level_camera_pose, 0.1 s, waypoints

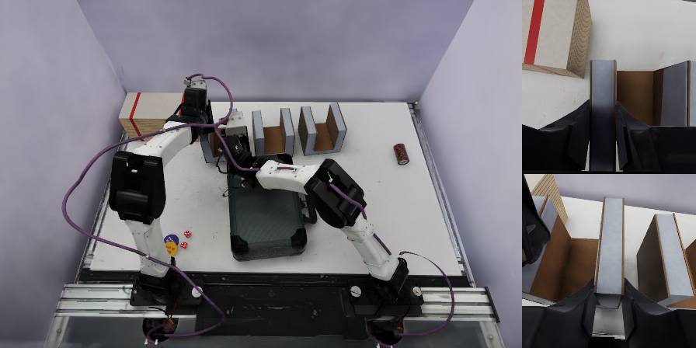R -100 817 665, -13 22 97, 99 -1 13, 27. L -208 806 715, -6 62 78, 99 -4 11, 28. Camera 949, -2 84 54, 100 2 0
R475704416487522597599499513027 L448701429494562578599496511028

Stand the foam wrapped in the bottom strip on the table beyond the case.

R474709418486525596599500514020 L449706431496564577599495510018
